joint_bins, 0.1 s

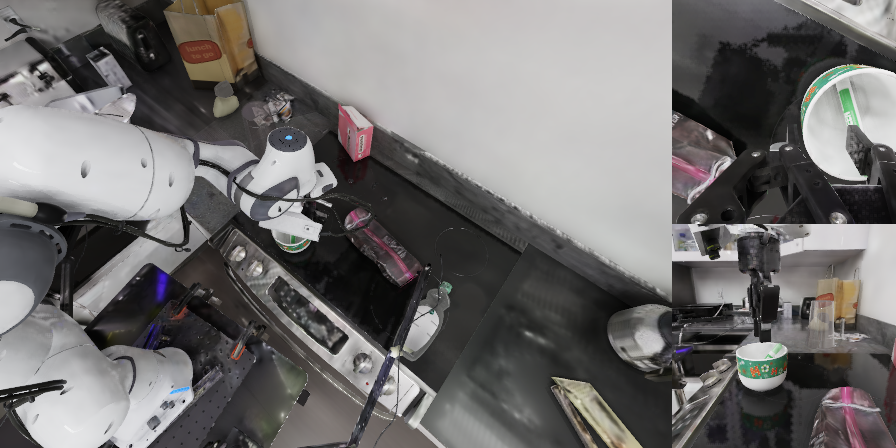R joints -9 9 -2 -136 0 145 -27, 495 -101 143, -1 -1 -100, -26 97 -1, 43. Camera 209 -370 914, 39 23 -89, 51 -86 0

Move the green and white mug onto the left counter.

128 128 128 128 129 128 128 128
